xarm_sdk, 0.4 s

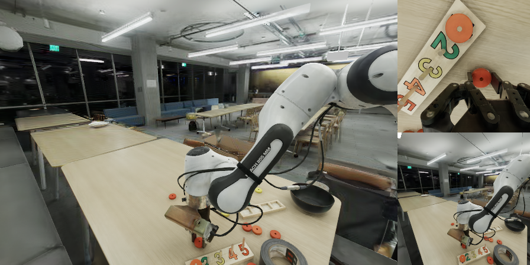R 536 226 13, 0 0 -100, 98 22 0, 36. Camera 210 557 539, 67 -69 -27, -72 -70 -1
arm.set_servo_cartesian([535.6, 226.1, 12.9, -179.9, -0.1, 102.6])
arm.set_gripper_position(365)

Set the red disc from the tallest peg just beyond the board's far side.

arm.set_servo_cartesian([537.0, 226.6, 12.8, -180.0, -0.1, 102.6])
arm.set_gripper_position(59)
